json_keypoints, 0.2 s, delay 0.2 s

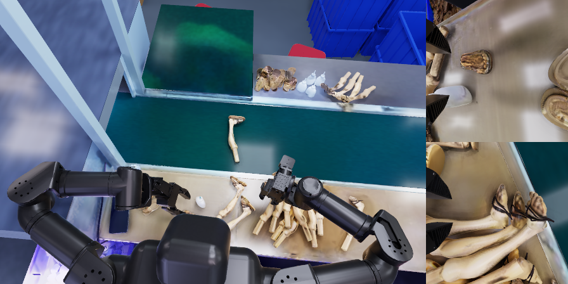R 330 -255 70, 2 2 -100, -38 -92 -2, 30. L 269 79 88, -5 -48 -88, 99 -15 3, 55. Camera -5 -37 1158, 47 2 -88, 8 -100 2
{"right": {"points": [327.9, -257.3, 190.4, 339.4, -232.1, 71.0, 320.2, -278.3, 69.8]}, "left": {"points": [274.8, 136.2, 193.4, 306.5, 72.9, 89.4, 232.0, 84.3, 87.1]}}

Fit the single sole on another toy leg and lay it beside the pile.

{"right": {"points": [345.1, -273.6, 187.4, 353.8, -248.4, 67.7, 338.5, -296.5, 67.1]}, "left": {"points": [265.9, 132.2, 169.2, 293.9, 72.2, 62.1, 219.0, 88.7, 60.7]}}
